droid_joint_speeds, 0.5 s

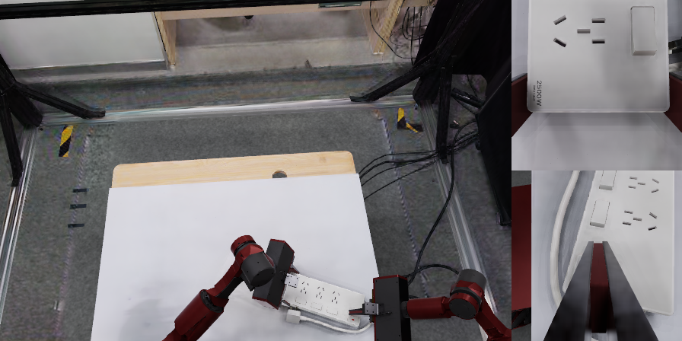R joints 104 -46 -111 -121 76 80 -39, 224 -238 50, 11 64 -76, 98 -18 -1, 0. L joints -97 -119 144 -94 -10 106 50, 308 -74 24, -15 -40 -90, -93 37 -1, 85. Camera 70 26 1203, 46 -2 -89, -7 -100 -1

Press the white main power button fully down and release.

[-0.01, -0.01, -0.02, 0.03, -0.01, -0.02, -0.03, 1.00, 0.00, 0.00, 0.00, 0.00, 0.00, 0.00, 0.00, 0.15]
